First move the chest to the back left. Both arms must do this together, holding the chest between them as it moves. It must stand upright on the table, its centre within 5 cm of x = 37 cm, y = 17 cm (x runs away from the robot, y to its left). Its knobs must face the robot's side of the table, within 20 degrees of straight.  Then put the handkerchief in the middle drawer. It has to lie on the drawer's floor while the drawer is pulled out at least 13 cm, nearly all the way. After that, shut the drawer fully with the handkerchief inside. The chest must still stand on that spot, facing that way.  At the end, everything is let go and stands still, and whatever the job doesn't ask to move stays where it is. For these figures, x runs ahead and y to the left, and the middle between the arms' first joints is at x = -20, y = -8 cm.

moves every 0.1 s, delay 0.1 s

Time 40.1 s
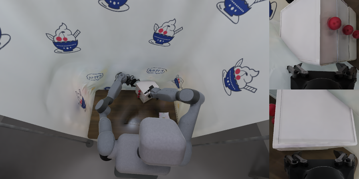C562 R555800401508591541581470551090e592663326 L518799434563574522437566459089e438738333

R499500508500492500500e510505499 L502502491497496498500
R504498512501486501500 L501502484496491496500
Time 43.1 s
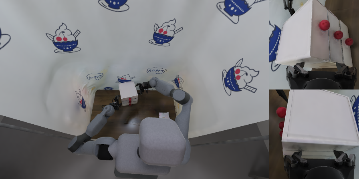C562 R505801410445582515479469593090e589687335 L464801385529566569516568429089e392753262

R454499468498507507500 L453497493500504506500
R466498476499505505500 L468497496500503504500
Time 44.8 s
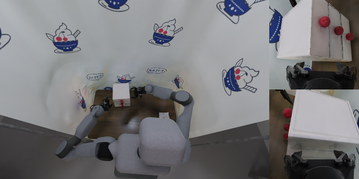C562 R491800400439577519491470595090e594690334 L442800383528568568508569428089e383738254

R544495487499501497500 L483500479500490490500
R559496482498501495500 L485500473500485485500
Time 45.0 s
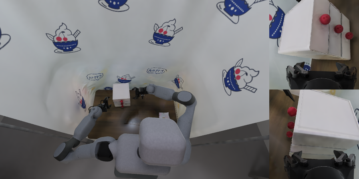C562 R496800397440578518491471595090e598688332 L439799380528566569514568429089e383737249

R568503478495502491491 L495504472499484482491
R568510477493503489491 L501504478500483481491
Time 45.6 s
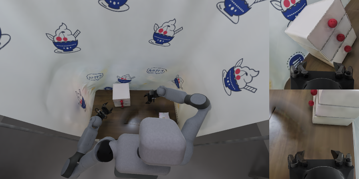C562 R534806381460591507488487598075e614679322 L439802368525557578563552442076e398749225

R564517475492502486490 L532505492500484481493
R564517476492502486492 L536506493500484480495
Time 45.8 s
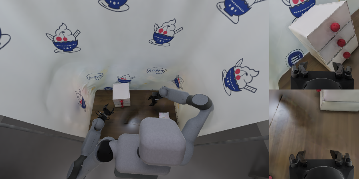C562 R547809375469595501488495599070e616678320 L443803366522554581576542451071e406755220

R564517475492502486489 L539504497500484480493
R563517475492502486493 L540506498500484480495
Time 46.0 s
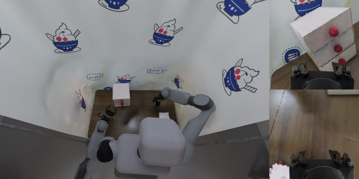C562 R559813369479598496489502599064e617676319 L449804365519551584587531461068e417761217

R563517475492502486490 L542504500500485480494
R563518475492502486493e505505498 L543506500500485480500
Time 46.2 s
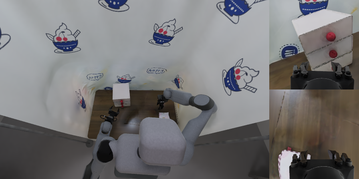C562 R572817363488599489491509599058e617675319 L456805364516549586594518472064e428767214

R548513482494502489493e505506499 L535502501500489486500
R532510487496502493500 L526502500500493490500e509503501
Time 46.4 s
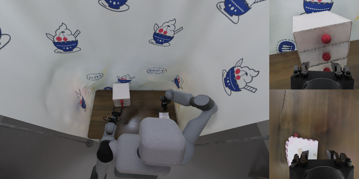C562 R583819358497599484493516599053e618676318 L463806364512548587598506482062e439770212

R516506494498500497500 L513500501500497495500e492499502
R506503499 L509501499
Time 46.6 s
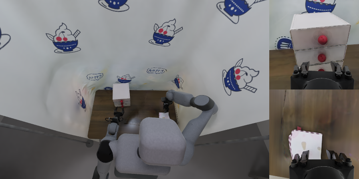C562 R588821356501598482494518598051e619677318 L466806364511547587599501487062e441771212

L505501500
L505500500
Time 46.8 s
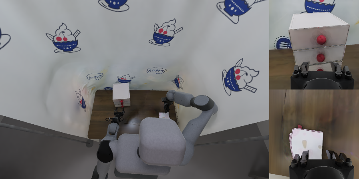C562 R589821356501598481494519598050e619677318 L467806364511547587599500487062e440771213

L505500500
L505501499
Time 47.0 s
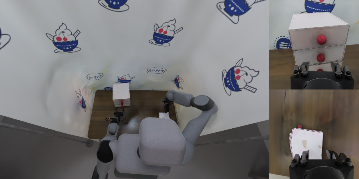C562 R589821356501598481494519598050e619677318 L467806364511548587599500487062e440771213

L504500499
L502500500
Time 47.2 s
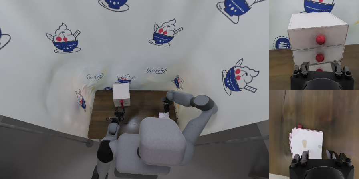C562 R589821356501598481494519598050e619677318 L467806364512548587599500487062e440771213

hold
hold
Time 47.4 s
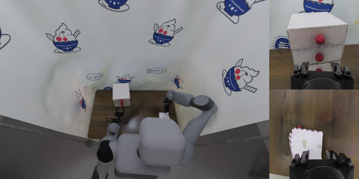C562 R589822356501598481494519598050e619677318 L468806364512548587599500487062e440771213

hold
R502509499500502500500 L501502506
R504518498500505500500 L501505512
R507534496500507500500 L501511523500500500495e485511526
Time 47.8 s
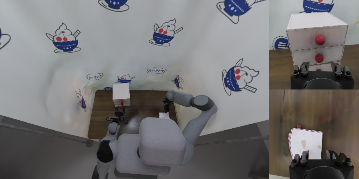C562 R589823356501598481496519598050e619679319 L468806366512547587599500487062e440772215

R509545496500508500500 L502515531500500500495e482513534
R508539495499506499500 L501513526500500501492
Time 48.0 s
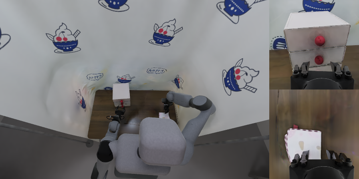C562 R590830356500598482500518598050e619683320 L469809371512547587599499487059e438774220

R504527496 L501510517500500500494
R500512500500500500460 L500506508500500500462e492502510
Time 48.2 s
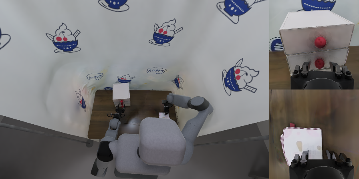C562 R592838354500598481504519598050e618688321 L469811375512547587599500486055e436776225

R499504500500500501460 L500503503500500500464e491499505
R500500502501500500460 L500501501500500501475
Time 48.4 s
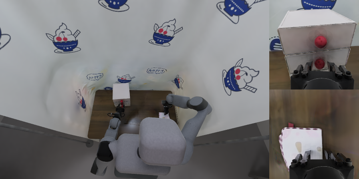C562 R592839355500598481504519598031e618690322 L469812377512547587599500487036e436777227

R501501500501500500477 L500501500500500500491
R501502497500500500489 L500500500500500500490
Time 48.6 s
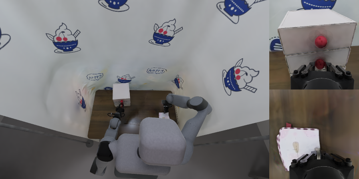C562 R592839356499598482504518598010e618690322 L469812377512547587599500487028e435776227

R501501497499500500491 L500501500500500500490
R501501498500500500491
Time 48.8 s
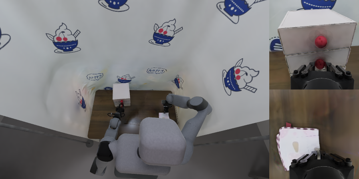C562 R592839355499598482504518598009e618690322 L469812377512547587599500487028e435776227

R501501499500500500491
hold
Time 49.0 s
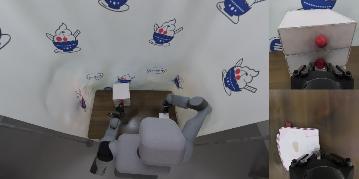C562 R592839355499598481504519598009e618690322 L469812377512547587599500487028e435776227

hold
hold
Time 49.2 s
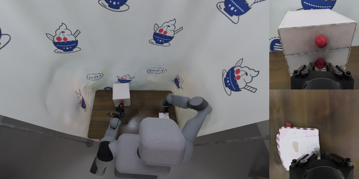C562 R592839355499598481504519598009e618690322 L469812377512547587599500487028e435776227

hold
R497490500501498501491 L501500491
R494479500502496502491 L502500483
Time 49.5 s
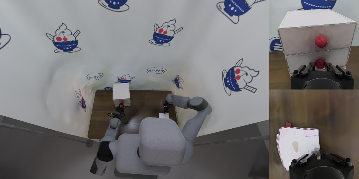C562 R592839355499598481503519598009e618689321 L469812377512547587599500487028e435776226

R486457502505492505491 L503500472
R480441505508488507492 L504500467e486481473
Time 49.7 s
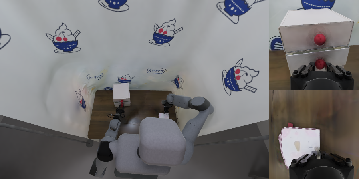C562 R590834354498598483499517598009e620685319 L470812373512547587599500487028e434774223

R473433506510486508492 L504500465e484478472
R469433505510485509492 L504500465
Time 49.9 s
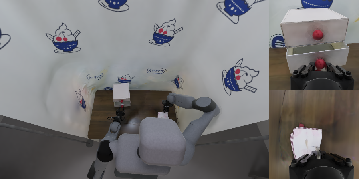C562 R586823354495599488489511599009e623677314 L470812366512547588599500487028e432771218

R463436505511484510492 L504500465
R460439506512484510492 L504500465
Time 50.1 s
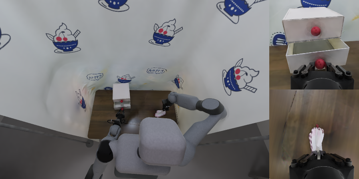C562 R580811355490599494477504597009e626670308 L471812359512547588599500487028e430766212

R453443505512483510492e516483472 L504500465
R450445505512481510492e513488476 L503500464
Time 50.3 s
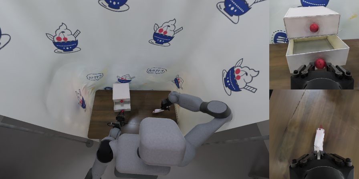C562 R572800355484599500466495594005e629665302 L471812353512547588599500487028e429762206

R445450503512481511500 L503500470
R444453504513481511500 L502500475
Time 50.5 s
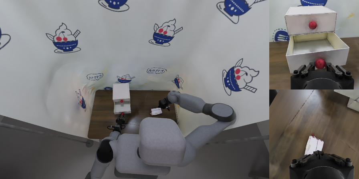C562 R562790356477597505454485588000e631663298 L472812346512547588599500486028e428757201

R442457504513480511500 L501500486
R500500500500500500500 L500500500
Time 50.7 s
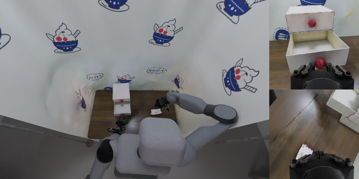C562 R551782357469595510444474579000e632661296 L472812342512547587599500486028e428754199

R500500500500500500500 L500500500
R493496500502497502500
